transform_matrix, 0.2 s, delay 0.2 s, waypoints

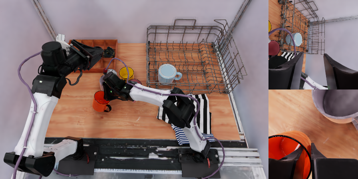R 291 181 81, 39 60 -70, 51 -77 -38, 9. L 318 165 404, 84 -47 -25, 5 -39 92, 42. Camera -166 -1 948, 50 3 -86, 2 -100 -2
right matrix: 0.770 0.507 0.388 0.291 0.205 -0.772 0.602 0.181 0.605 -0.384 -0.698 0.081; gripper: 0.009
left matrix: 0.533 0.049 0.845 0.318 0.788 -0.391 -0.474 0.165 0.307 0.919 -0.248 0.404; gripper: 0.042

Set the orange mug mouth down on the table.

right matrix: 0.840 0.314 0.442 0.311 -0.148 -0.652 0.744 0.172 0.521 -0.690 -0.501 0.151; gripper: 0.000
left matrix: 0.539 0.052 0.841 0.318 0.784 -0.396 -0.479 0.165 0.308 0.917 -0.254 0.405
